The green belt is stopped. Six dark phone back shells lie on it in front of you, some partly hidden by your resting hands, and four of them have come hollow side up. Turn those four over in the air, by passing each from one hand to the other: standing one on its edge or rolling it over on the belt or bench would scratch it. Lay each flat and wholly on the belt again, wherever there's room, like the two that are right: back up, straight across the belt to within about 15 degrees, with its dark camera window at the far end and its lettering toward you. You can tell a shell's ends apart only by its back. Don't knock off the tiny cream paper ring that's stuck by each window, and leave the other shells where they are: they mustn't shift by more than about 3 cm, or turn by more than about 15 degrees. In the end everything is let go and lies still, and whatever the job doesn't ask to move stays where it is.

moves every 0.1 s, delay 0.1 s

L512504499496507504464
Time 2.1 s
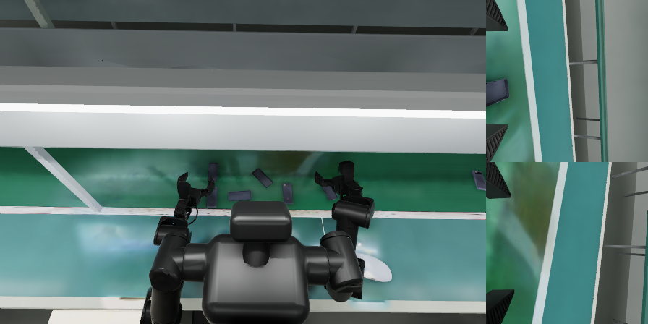C556 R599766418481555581597497525108e592763296 L455773417516527595599502483108e435764273

L524509499491514508464
L535509498488521512469e452494532
L541510497487525514482e447490545
L541510495487526516500
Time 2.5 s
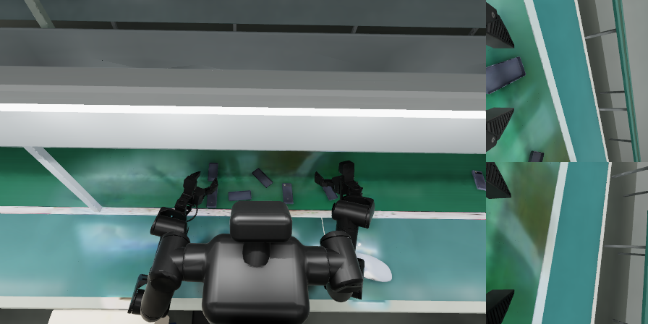C556 R599766418481555581597497525108e592763296 L467780415534547581589513455073e423762284

L541510494486526515500
L539509492486526515500
L535510492486526515500
L532511491485526515500
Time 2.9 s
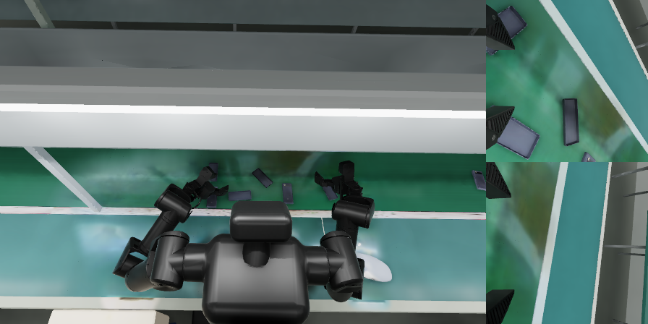C556 R599766418481555581597497525108e592763296 L484785410547571552561516423073e410753311

L529511491485526516500
L526509490486526516500
L522509491486526516500
L516507493488521514500
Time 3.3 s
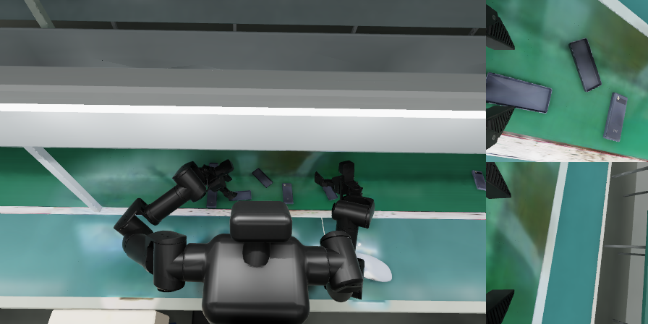C556 R599766418481555581597497525108e592763296 L495790403543589516524505403073e410739338

L513505495491518512500
L506503498495510507500
L501501502499502503500
hold
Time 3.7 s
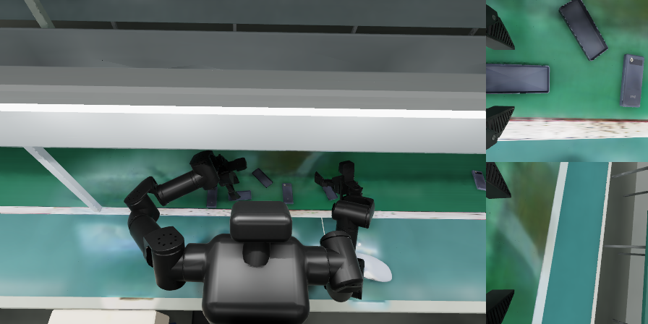C556 R599766418481555581597497525108e592763296 L498791402534594503509500400073e415730350

hold
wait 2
L498509499
L495517498501501500500
L494525497
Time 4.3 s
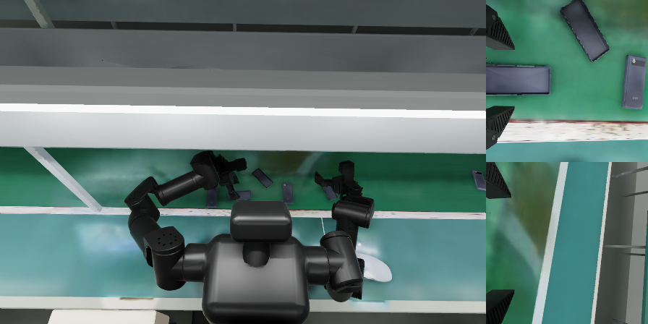C556 R599766418481555581597497525108e592763296 L498794402534594503508501400073e415731349

L493529497
L496525497
L497520498
Re507498498 L499510500500500500460
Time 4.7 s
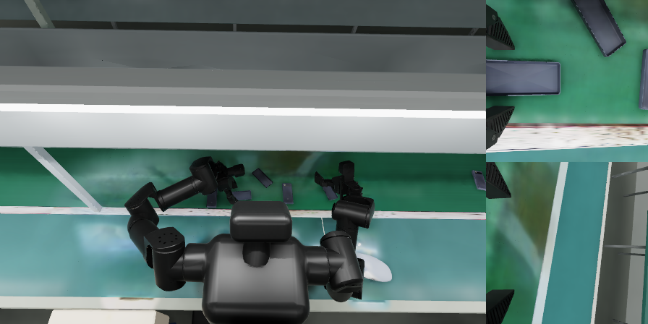C556 R599766418481555581597497525108e592763296 L496803402534594503508501400073e414734347

Re508498498 L500504499500500500460
R503500499 L501500500500500500466
L501500500500500500484
R488496500502495503464 L501500500500500500484
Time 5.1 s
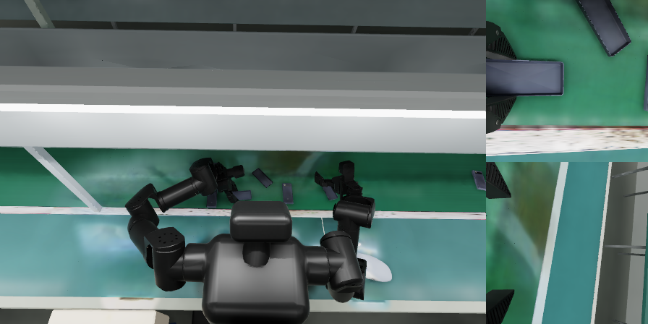C556 R599766418481555581597497525108e594763295 L497804401534594503508500400047e414735346

R476493501503490505464 L500500500500500500484
R466490500504486507469 L500491500500500499490
R459488500506483509483 L501482500500500498490
R457486499506481510500e508497496 L507472503501500491490
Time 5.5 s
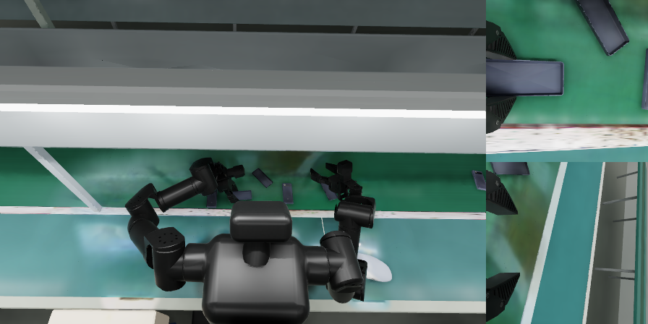C556 R585761419459546579590503545073e594763294 L497801401535594503508500400047e413735345

R455486497506481511500e510496500 L512467505502501484490
R458484496507481510500 L516467507502501476490
R456485495506480510500 L519466508502501471490
R455483495506479510500 L516467509502500469490
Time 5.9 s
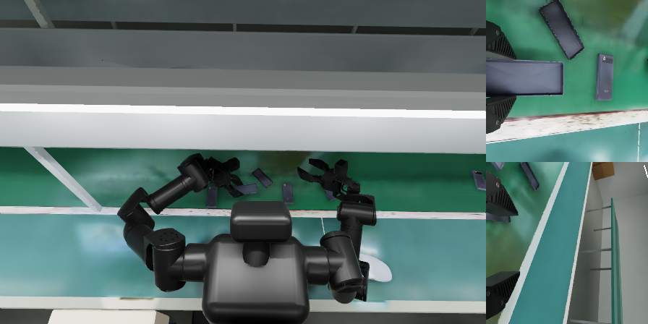C556 R566755418432531566571510569073e595762296 L505787403564577502504500400047e409737340

R455481494507479511500 L515465509502499469490
R457481493507479511500 L512465508501499470490
R457480492507479511500e505496521 L512462508501500469490
R458479491507479512500e504495524 L509461507502501469490
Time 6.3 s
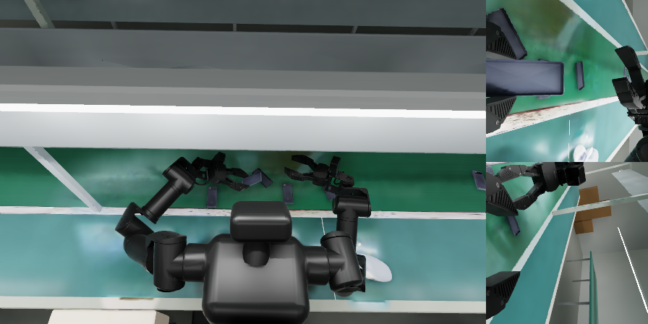C556 R547747415410513543544509589073e595762303 L512770405592540502502499400047e411745332

R461481490506478511500 L506461507502500469490
R463481490506479511500 L504460508501500469490
R465479491507480512500 L502460507501501469490
R471483493505484510500 L500466507501500474490
